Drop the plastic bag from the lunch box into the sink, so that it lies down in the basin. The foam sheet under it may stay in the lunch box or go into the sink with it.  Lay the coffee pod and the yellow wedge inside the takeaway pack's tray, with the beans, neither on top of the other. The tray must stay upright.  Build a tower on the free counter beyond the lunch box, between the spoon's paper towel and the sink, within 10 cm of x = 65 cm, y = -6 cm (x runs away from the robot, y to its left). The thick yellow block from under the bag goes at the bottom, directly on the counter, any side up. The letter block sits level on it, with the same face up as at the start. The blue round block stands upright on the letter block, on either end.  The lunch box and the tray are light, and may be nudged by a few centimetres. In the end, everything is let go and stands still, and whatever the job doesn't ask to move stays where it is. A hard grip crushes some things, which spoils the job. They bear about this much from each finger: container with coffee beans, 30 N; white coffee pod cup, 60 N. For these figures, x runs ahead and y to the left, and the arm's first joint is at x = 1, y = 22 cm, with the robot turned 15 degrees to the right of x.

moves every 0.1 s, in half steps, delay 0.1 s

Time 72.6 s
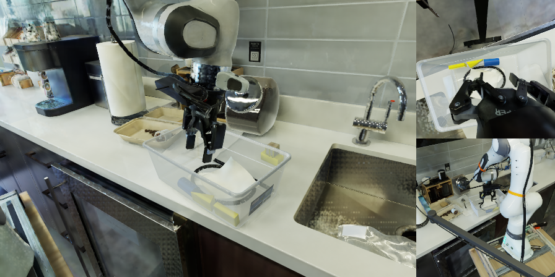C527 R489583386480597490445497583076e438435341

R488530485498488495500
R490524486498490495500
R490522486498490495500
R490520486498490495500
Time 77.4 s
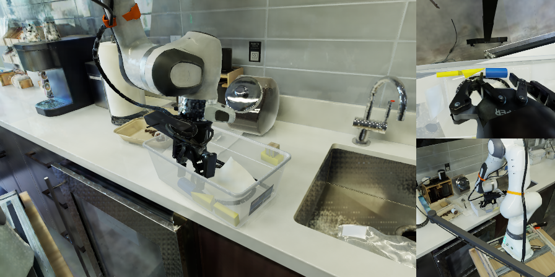C527 R484601381484598486437501577076e444440348

R504502506
R504498506
R502498505
hold
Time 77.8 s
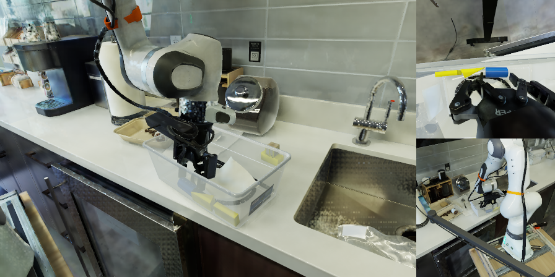C527 R484601382485598486436501577076e444441348

hold
hold
hold
R498498499500498500460
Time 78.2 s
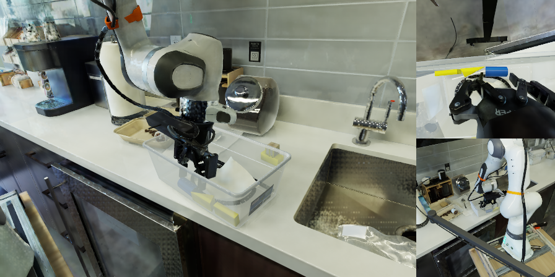C527 R484601382485598486436501577076e444441348

R498498499500498500460
R498498499500500500460
R498500499500500500460
R496500499500500500460
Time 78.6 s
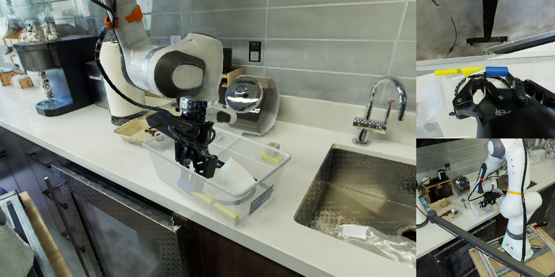C527 R485601382485598486436501577059e444441348

R496500499500500500460
R496500499500500500460
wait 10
R498478499
R499456502
R525446501500498500490
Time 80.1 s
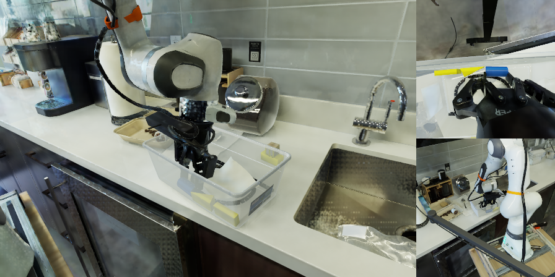C527 R484601382484598486436500577059e444441348

R551438500500496500490
R581448496500492500490
R598462496500490500490
R585476495498492499490
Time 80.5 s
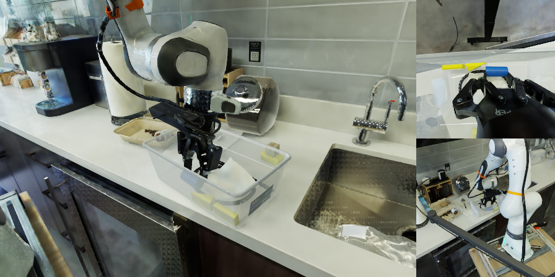C527 R488595382485598487434500575059e442439346

R581494496498492499490
R572508497496494499490
R570516496496494500490
R562516495494494500490
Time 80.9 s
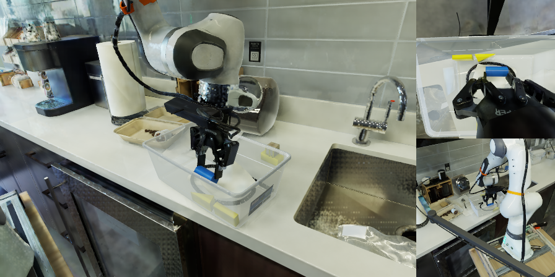C527 R497593382485598488432499573059e444440345

R551520495494494500490
R540522496496496499490
R533522497
R531522497
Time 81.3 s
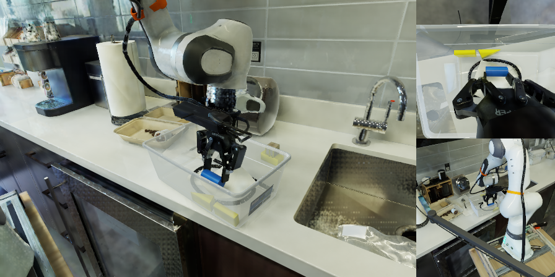C527 R500596382484598487431499572059e447442347

R532522499
R534522500
R533520502
R533516502
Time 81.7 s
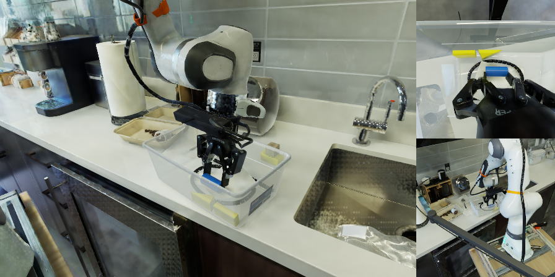C527 R500599381484598486431499572059e449444348

R533510502
R533506502
R533504502
R533502502
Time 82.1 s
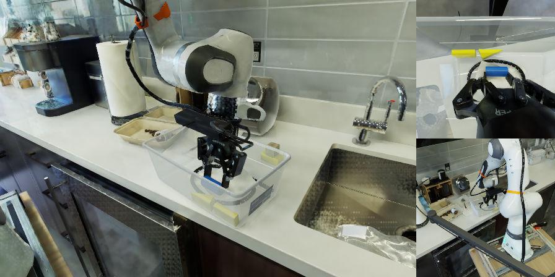C527 R500600381484598486431499572059e450445349

R527502502
R519504501
R508504501
hold
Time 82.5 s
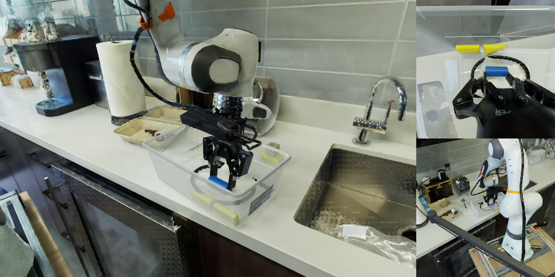C527 R504600381486598485430500571059e451446349

R497500503
R497498503
R497498501
hold
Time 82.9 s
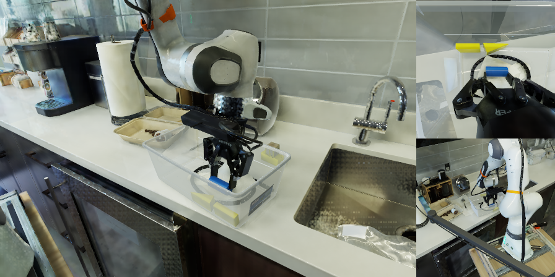C527 R504601382486598485429500571059e451446349

hold
hold
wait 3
R498498499498500499515
R498496499498500499515
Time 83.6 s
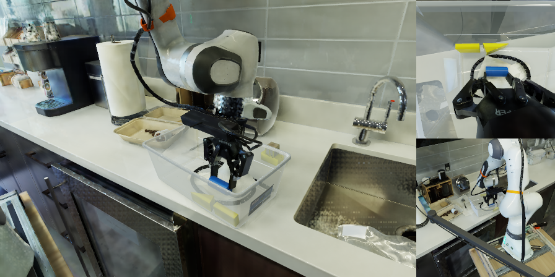C527 R504601382486598485430500571059e451446349

R498496499500500500515
R498494499500500500509
R496472500497492501500
R496450500496486500500
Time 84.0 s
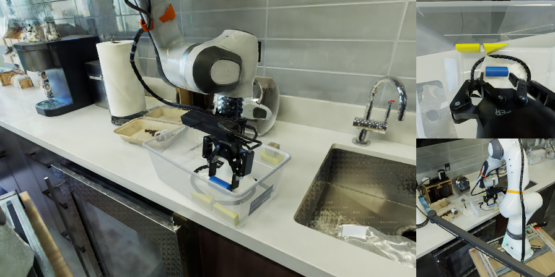C527 R504601381486598485430501571074e451446349

R494444500491472501472
R490444498487460501472
R486454497484450503475
R487466495482446504485
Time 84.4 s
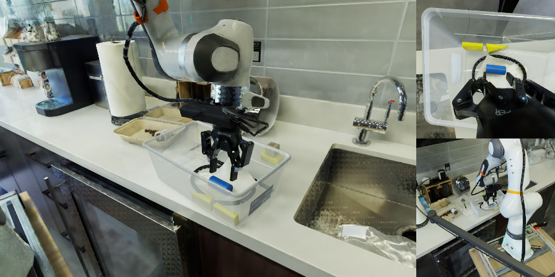C527 R504595382490597480422505562056e448444348

R488474491481444506495
R493478491481444506500
R495478490481444506500
R497478490482444504500
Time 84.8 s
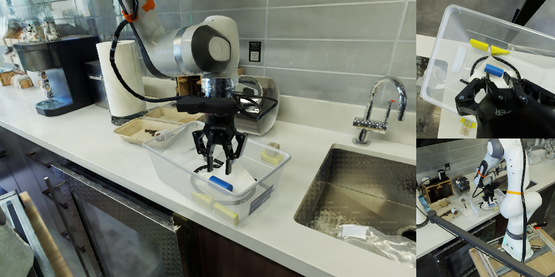C527 R502593383496595469408509539046e445442349

R497478490482444504500
R496480492482444504500
R495480490479444505500
R493480489479444505500
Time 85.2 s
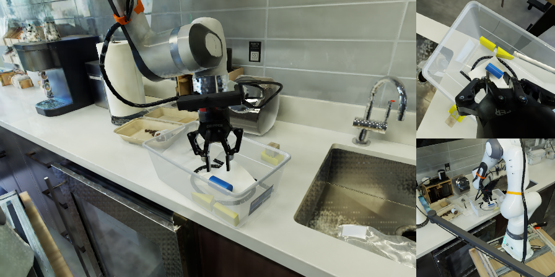C527 R502591383505592462401511513046e444442351

R492482488479444505500
R490484488479444505500
R488486487479444505500
R488486487479444505500
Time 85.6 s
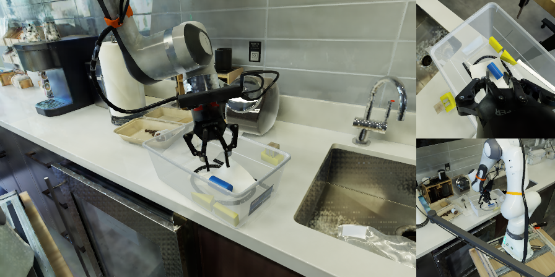C527 R502591384516589457402511485046e442442353

R488488487479444505500
R490488488479444505500
R489494489479444505500
R488500491481448506500
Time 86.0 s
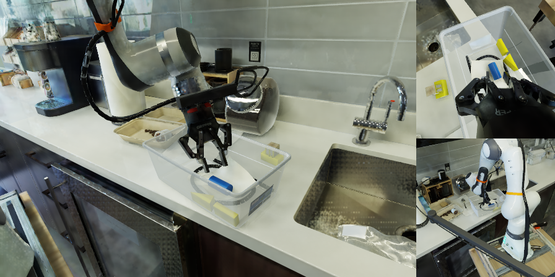C527 R501591384528584454409508459046e440442354

R490500492485460505500
R489504494488466504500
R493508495490470505500
R493512497490470505500
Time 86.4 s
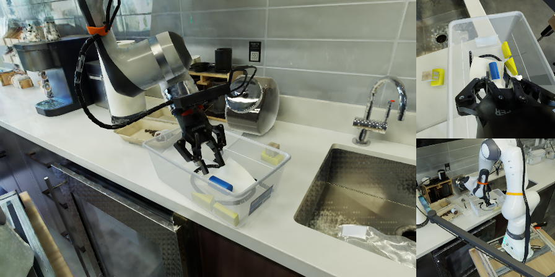C527 R500592384537581455419505442046e438442356

R494516500490470505500
R494514500492476505500
R496512499493484506500
R497510497496490505500
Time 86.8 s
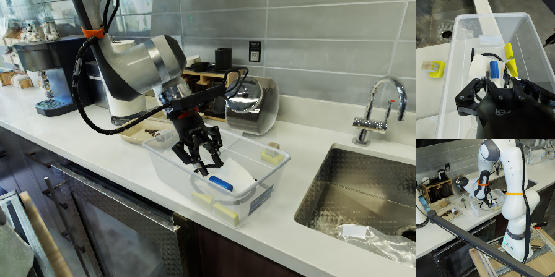C527 R499593385542580456425503433046e438443357

R500506496498492506500
R501506496498494506500
R500506494498494506500
R500504496
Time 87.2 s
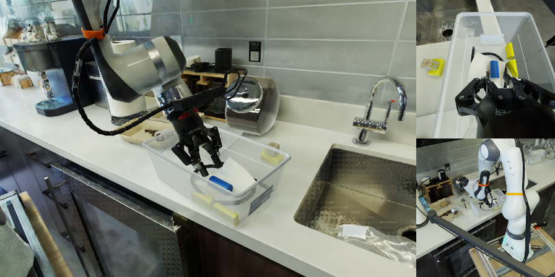C527 R499593385542580457428501431046e438443357

R497504497
R496502499
hold
hold
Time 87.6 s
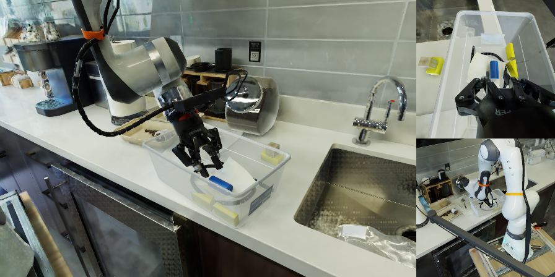C527 R499594384542580457429500430046e437443357

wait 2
R508512496
R514522492
R519528490
R520528492
R520522499
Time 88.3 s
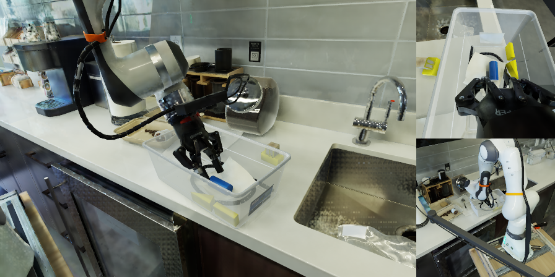C527 R499596382541580457428499430046e438444358

R521518501
R521516501
R522516498
R520514499
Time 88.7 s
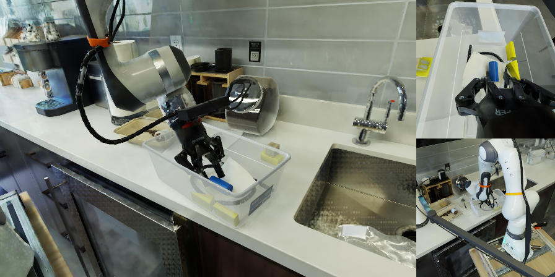C527 R500598381540580456428498430046e439445359

R518514498
R518512498
R517510500
R516508502502502494500
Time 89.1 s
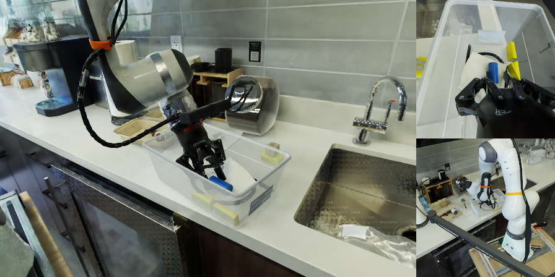C527 R501600380540580456429497430046e440446360

R516506504502502494500
R515504506502502494500
R514504507502502494500
R514504507502502494500
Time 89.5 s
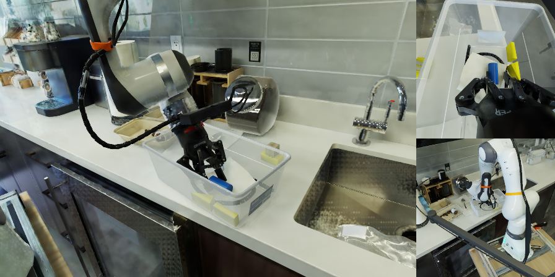C527 R501600379540580456429497430046e440447360

R511504506
R507504505
R501502503
hold
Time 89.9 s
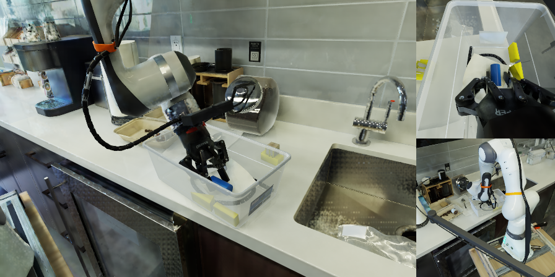C527 R503601380541580456428499430046e441447360

hold
hold
hold
R501496498
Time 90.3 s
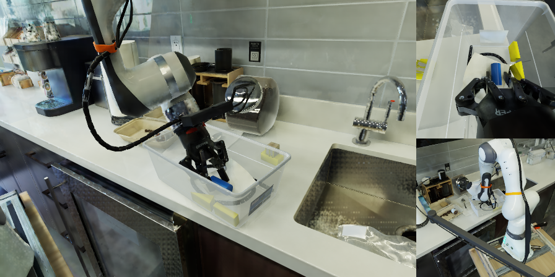C527 R503601380541580457428499430046e442448361

R501496498
R501496498
R501496498
R501496498
R499496497500500500460
R498496499500500500460
R498496499500500500460
R498498499500500500468
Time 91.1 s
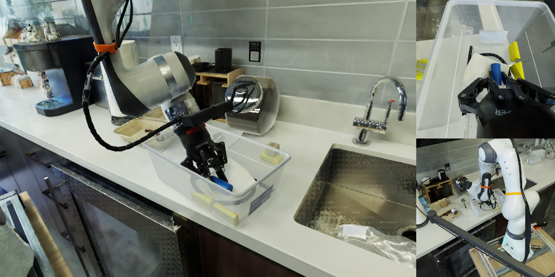C527 R503601380542580456428499430030e442448361

R500498500500500500472
R500498500500500500472
R500498500500500500472
hold
R500472500
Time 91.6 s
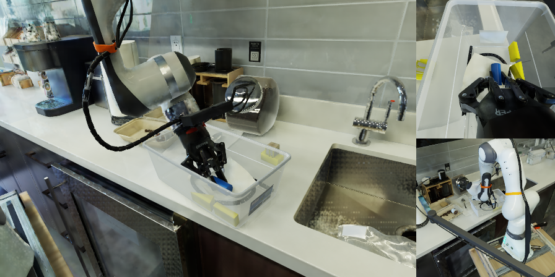C527 R503601380542580456428499430028e441447360

R500446500
R497416503510500508490
R491394501519500518490
R485388499527500529490
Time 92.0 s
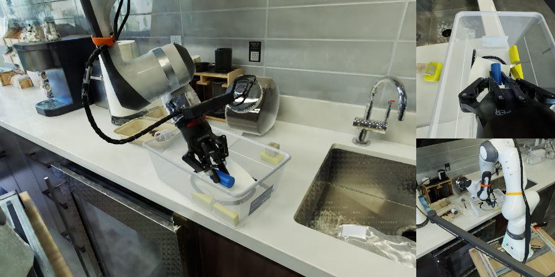C527 R504595382542580458428501431028e440444356

R482390497538500535490
R480398503543500539490
R479406505545500540490
R482414513546498538490
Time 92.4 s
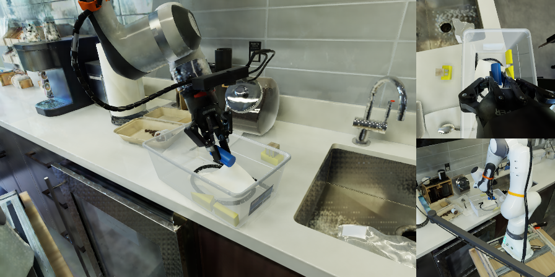C527 R505579382528591470426500433028e435434342

R489422519548498537490
R501434526549498535490
R512444530547498535490
R527456536547498535490
